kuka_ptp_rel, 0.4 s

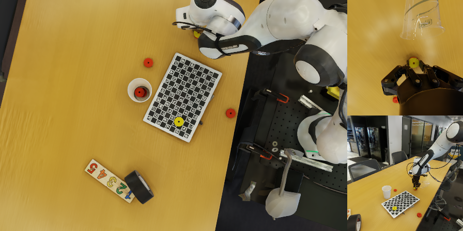R joints -37 35 15 -116 -17 149 -81, 547 -220 27, -1 0 -100, -94 34 1, 36. Camera 488 219 1473, 3 -7 -100, -94 -35 0

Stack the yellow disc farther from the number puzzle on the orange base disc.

PTP_REL {A1 0.15, A2 0.19, A3 -0.09, A4 0.25, A5 -0.09, A6 -0.03, A7 0.12}
GRIP(55.9)
